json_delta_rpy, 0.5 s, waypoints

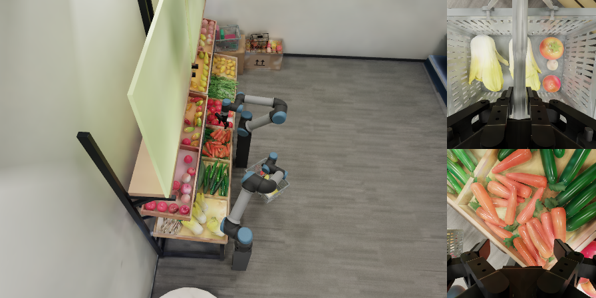R 234 -459 512, 12 18 -98, 65 -76 -6, 85. L -238 -105 276, 0 0 -100, 61 -79 0, 17. Camera 146 1296 2679, 2 -56 -83, -100 -5 1

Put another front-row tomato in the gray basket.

{"right": {"position": {"x": 61.4, "y": -208.4, "z": -78.5}, "rotation": {"roll": -4.9, "pitch": 9.9, "yaw": -30.5}}, "left": {"grip": 0.00}}
